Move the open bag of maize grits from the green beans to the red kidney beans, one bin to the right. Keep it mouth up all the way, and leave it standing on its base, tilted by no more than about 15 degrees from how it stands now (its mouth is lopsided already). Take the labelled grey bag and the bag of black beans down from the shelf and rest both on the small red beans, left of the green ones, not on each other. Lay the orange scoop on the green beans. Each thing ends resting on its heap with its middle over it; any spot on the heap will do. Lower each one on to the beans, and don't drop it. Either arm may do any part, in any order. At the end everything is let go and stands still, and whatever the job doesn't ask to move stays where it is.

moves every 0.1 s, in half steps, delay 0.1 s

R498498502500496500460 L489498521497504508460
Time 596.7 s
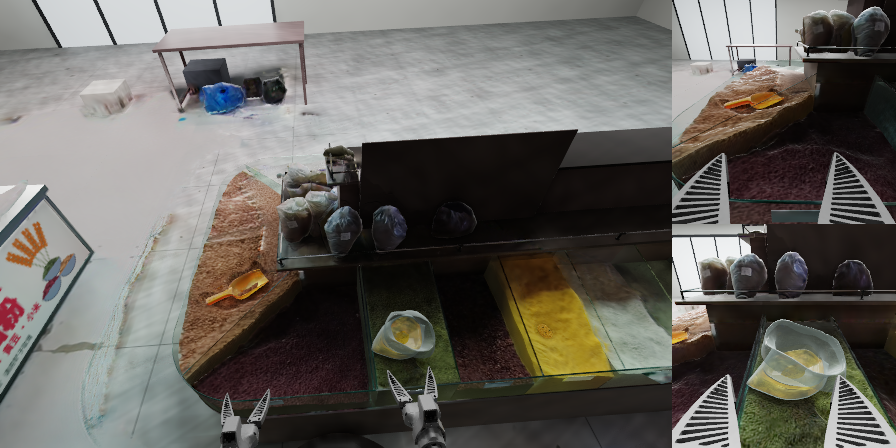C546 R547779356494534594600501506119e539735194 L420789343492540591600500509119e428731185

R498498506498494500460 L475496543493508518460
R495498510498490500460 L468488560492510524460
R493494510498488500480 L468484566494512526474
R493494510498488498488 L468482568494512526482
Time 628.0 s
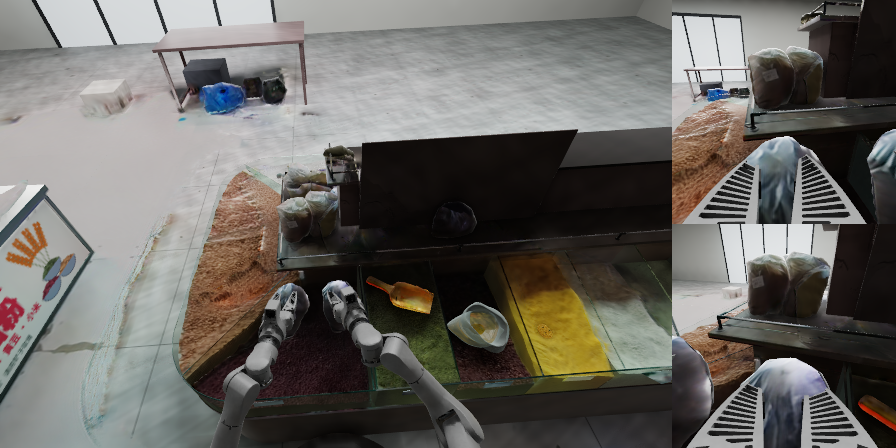C546 R490768428470541586594500533048e564770305 L446767423510530595599500490042e399771278

R485578491 L463576490496496502490
R487578491496498500490 L467578490
R496578496 L477582490
R504576498 L484584493496498502490
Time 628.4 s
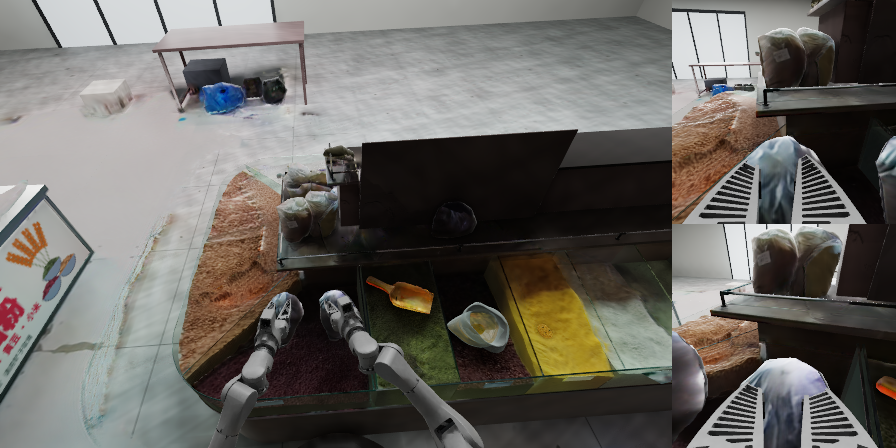C546 R487782427469543585594500534048e564774299 L440779422508531595600500492042e396771270

R506576498 L488584495
R508578499 L492582497
R508572499 L494576498
R506562496e496510474 L494566498
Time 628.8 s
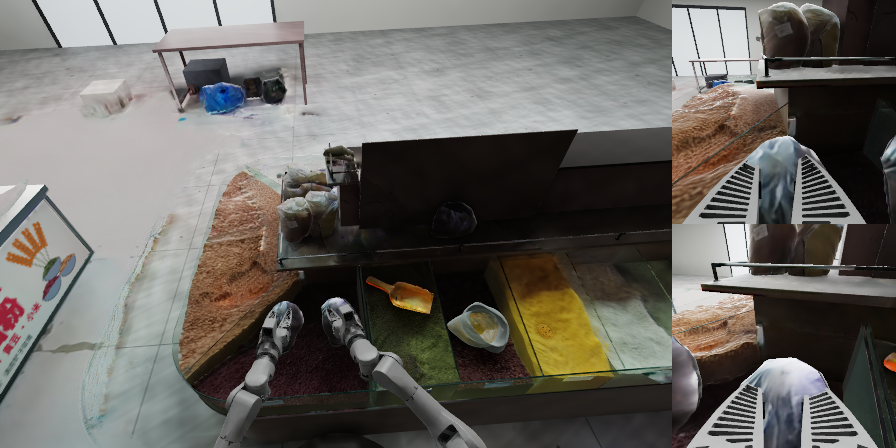C546 R488796427469543585594500534048e566775294 L439794421507532594600501492042e396771266

R504548498e493510478 L494554498
R500540496 L494544498
R502530500 L494536498
R496528498 L496532498
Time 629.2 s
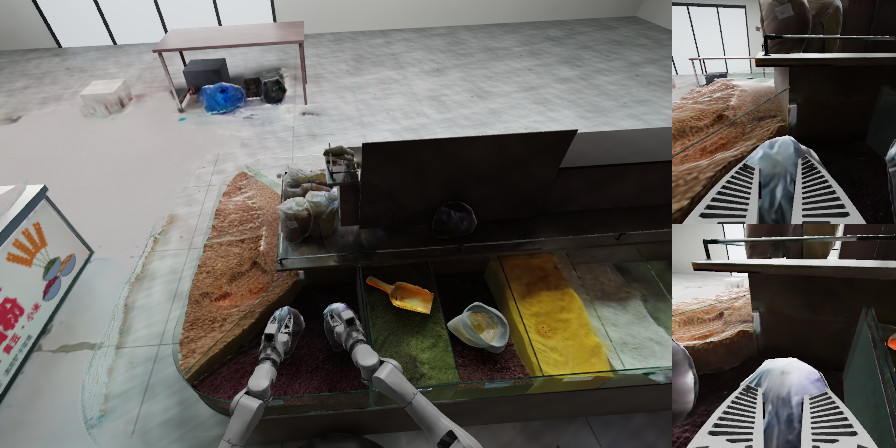C546 R489805427469543585594500534048e566776290 L439802421507532594600501493042e396772265

R496522498 L496526498
R496516498 L498522498
R496514498 L498520498
R496514496 L498520498
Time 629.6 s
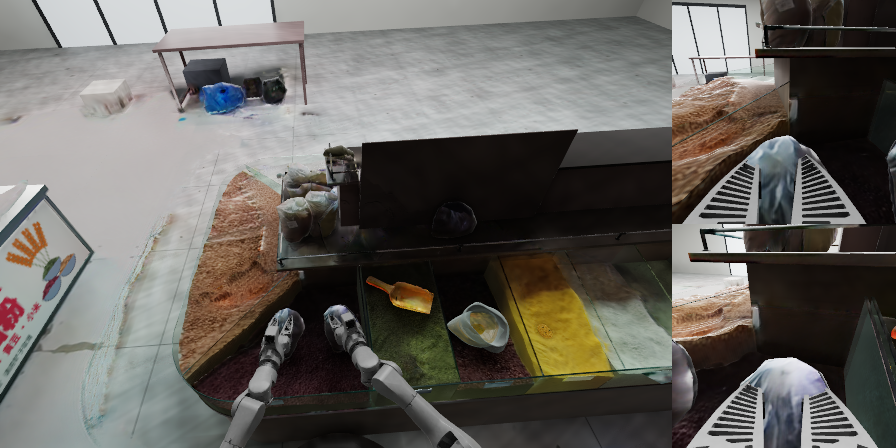C546 R490809427469543585594500534047e566777289 L438806421507532594600501493041e397772264

R496514496 L498518496
R494514498 L498518496
R496514498 L498520498
R494508498 L498516498
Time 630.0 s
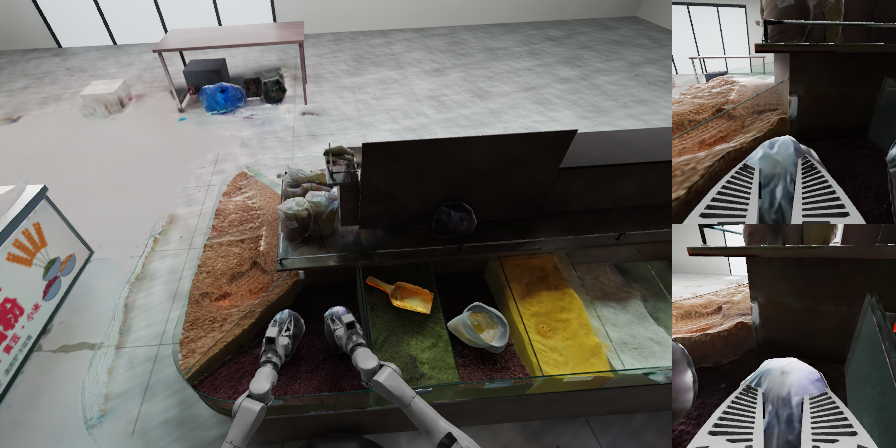C546 R490811427469544585594500534047e566777289 L438808421507532594600501493041e397772264

R496504498 L498510498
R494504498 L498506498
R496504498 L498506498
R496502498 L498506498
R496502498 L498506498
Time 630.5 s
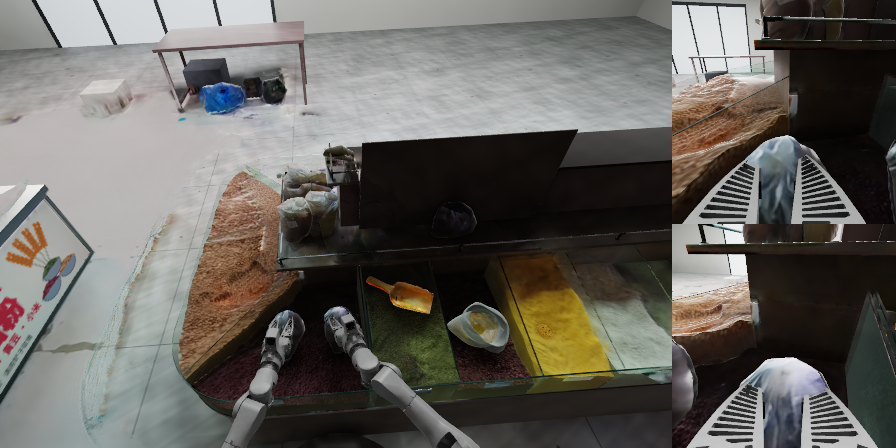C546 R489812427469544585594500534047e566777288 L438809421507533594600501493041e397772264

R496502498 L498504500
hold
Le508504497
Le508504497
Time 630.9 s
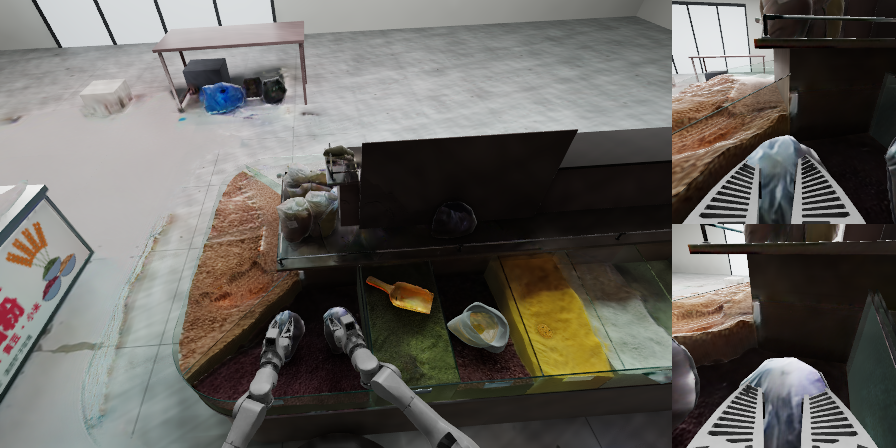C546 R489812427469543585594500534047e565777288 L438809421507533594600501492041e397772264

hold
R500500500500500500525 L498502500500500500525
R500500500500500500525 L498500500500500500525
R500500500500500500523 L498500500500500500523
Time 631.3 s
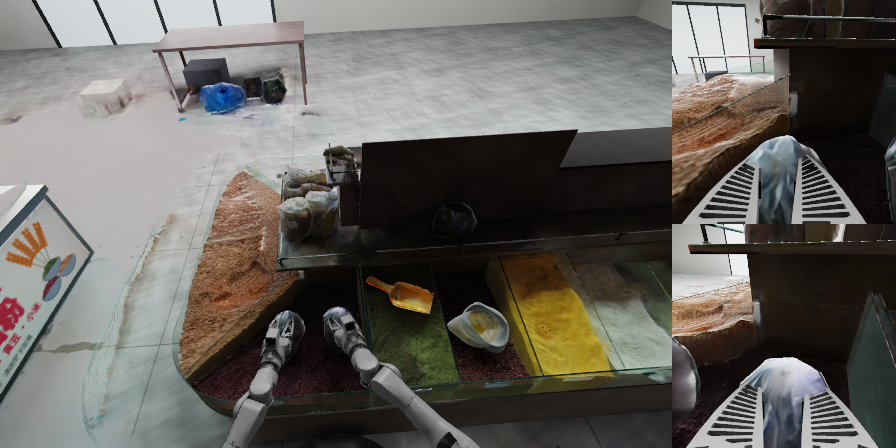C546 R489811427469543585594500534058e565777288 L438809421507532594600501493051e398773264

R502506496 L500506498498500500505
R502506496 L502506498
R502506498 L502504498
R502508498
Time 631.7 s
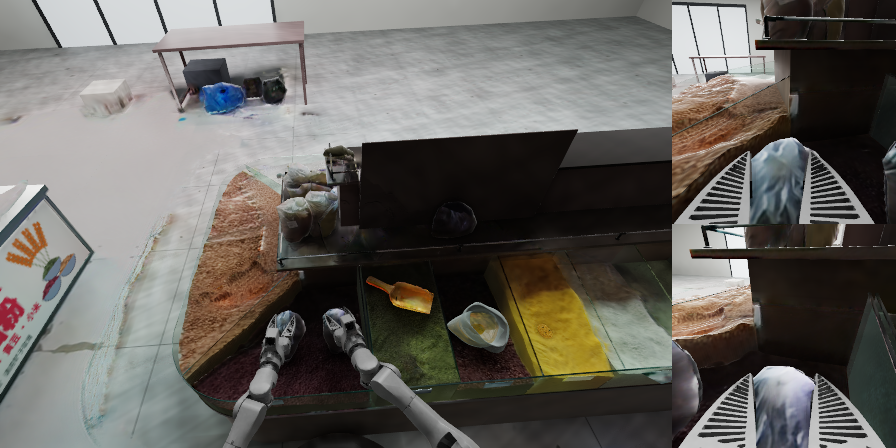C546 R489811427469542585594501534071e566777288 L438809421507532594600501493065e398773263

R507488486498500500526 L499484486500500500526
R510468475498500500526 L498468472500500500526
R514454467500500500514 L498462462498500500514
R514454463 L501462458
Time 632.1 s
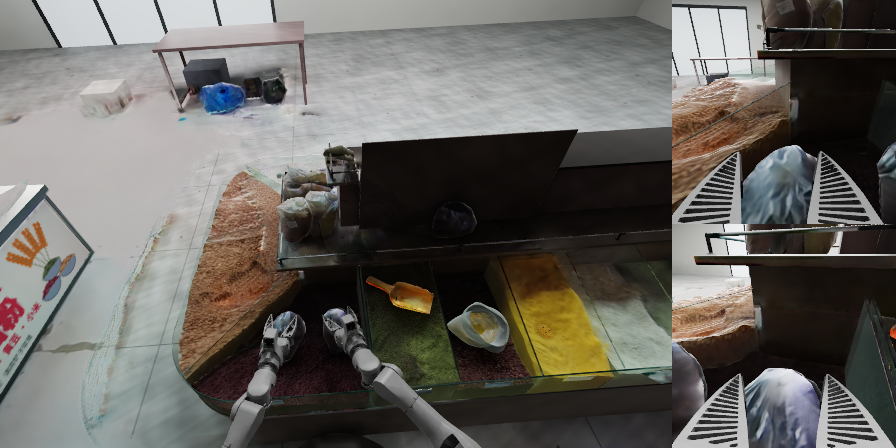C546 R490806424469543585594501534095e568777287 L438804418506532595600501493088e397772261

R519438451 L500444444
R522420441 L498430432
R513450459 L503458454
R503488482e497504490 L507494480
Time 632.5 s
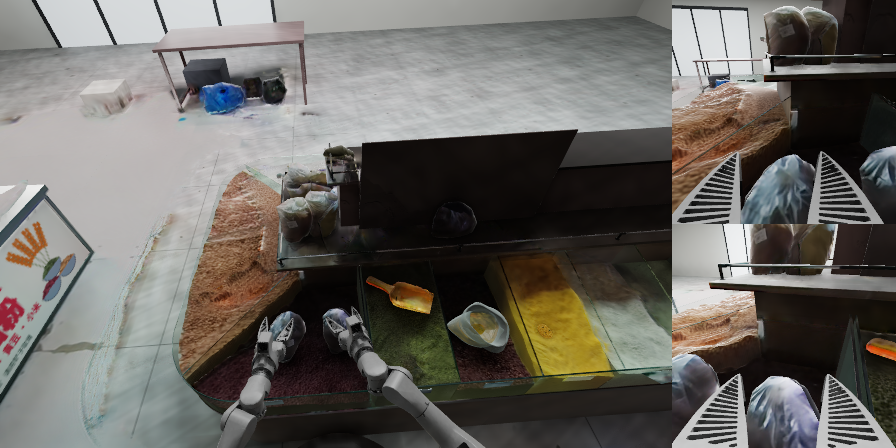C546 R493793416469543585594501534096e572776284 L436792408506532595600501493089e395771253

R502504496e492504494 L504506494
L502504496
L504504498
L502504498
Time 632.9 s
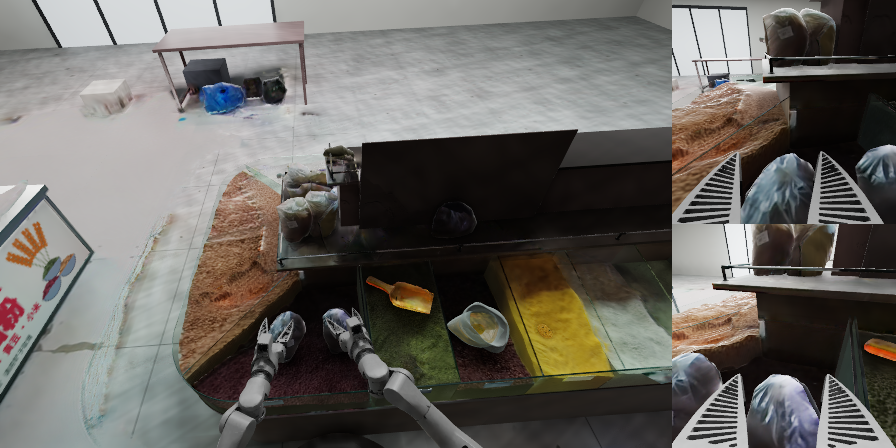C546 R493793414469543585594501534096e572776283 L437791407506533594600501493089e394770252

hold
hold
hold
hold
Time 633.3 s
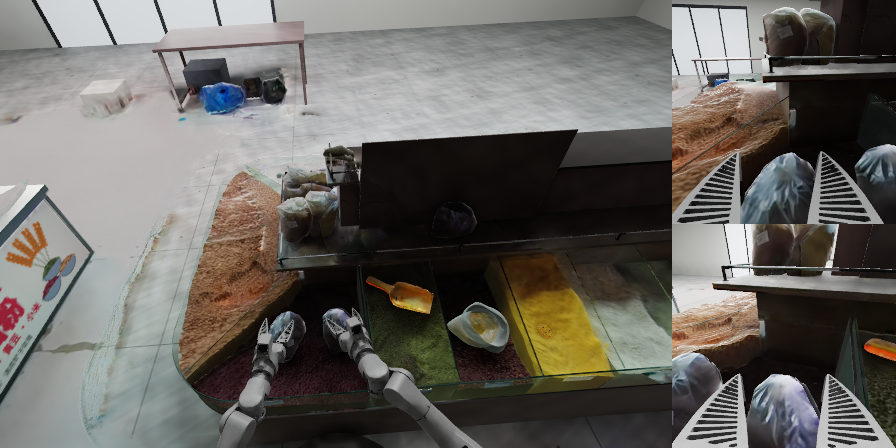C546 R493793414469543585594501534096e572776282 L437792407506533594600501493089e394770252

hold
hold
hold
hold
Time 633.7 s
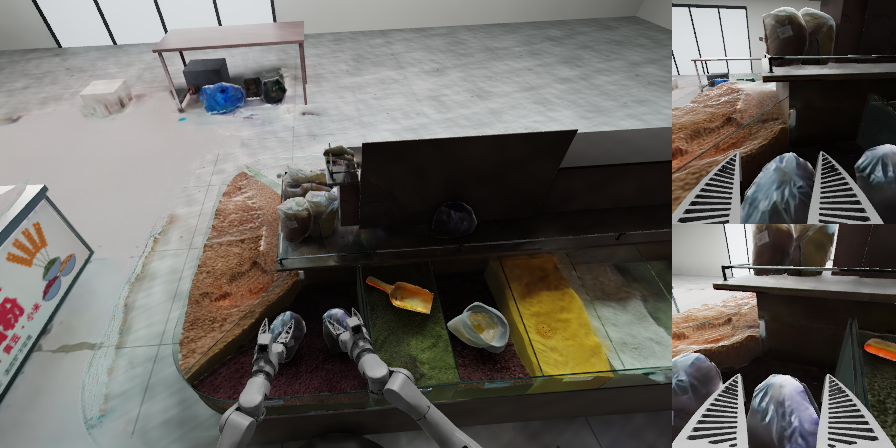C546 R493793414469543585594501534096e572776282 L437792407506533594600501493089e394770252

hold
hold
hold
hold
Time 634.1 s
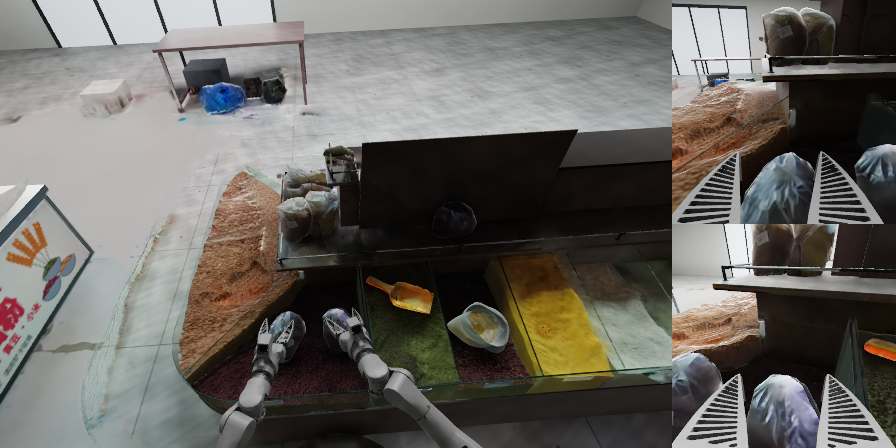C546 R494793414469543585594501534096e572776282 L437792407506533594600501493089e394770252

done
